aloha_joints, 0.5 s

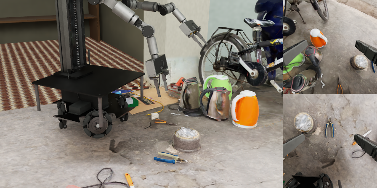R joints 142 -105 -97 -1 -12 41 20, 552 -139 382, 26 1 -97, 7 -100 1, 92. L joints -79 -93 104 -98 21 44 -22, 584 369 533, 71 2 -70, 4 -100 1, 92. Torso joints 444. Base. Camera 1185 -1516 919, -45 82 -34, 88 48 0
[-1.378, -1.629, 1.814, -1.713, 0.363, 0.776, -0.388, 1.00, 2.472, -1.836, -1.684, -0.022, -0.209, 0.707, 0.344, 1.00, 0.444, 0.000, 0.000, 0.000]

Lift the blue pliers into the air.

[-1.402, -1.730, 1.813, -1.737, 0.434, 0.921, -0.429, 1.00, 2.501, -1.840, -1.690, 0.024, -0.204, 0.683, 0.350, 1.00, 0.417, 0.000, 0.000, 0.000]
